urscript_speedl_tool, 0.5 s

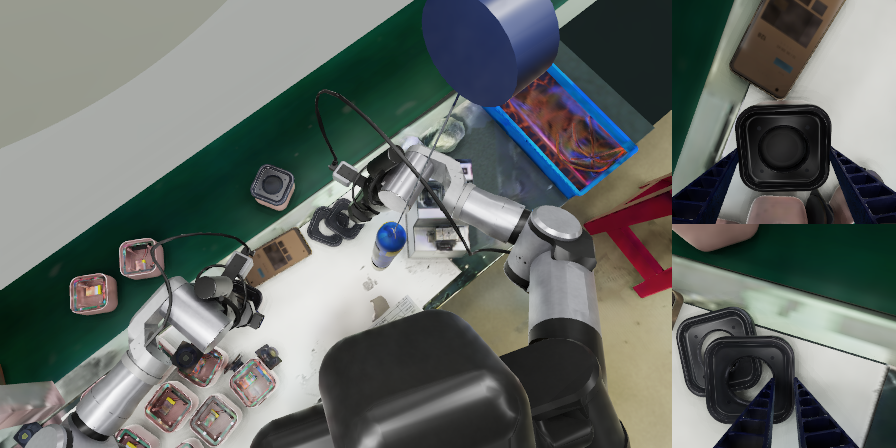R 46 1095 345, -38 92 11, 54 12 84, 21. L -213 1041 109, 9 98 20, 90 1 -44, 88. Camera 1112, 0 96 27, 100 0 0

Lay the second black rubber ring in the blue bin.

speedl(in_tool([0.021, -0.002, -0.044, -0.02, 0.00, 0.03]), a=5) # right
rq_move(255) # right
speedl(in_tool([0.000, 0.001, 0.001, 0.00, -0.01, 0.00]), a=5) # left
rq_move(4) # left
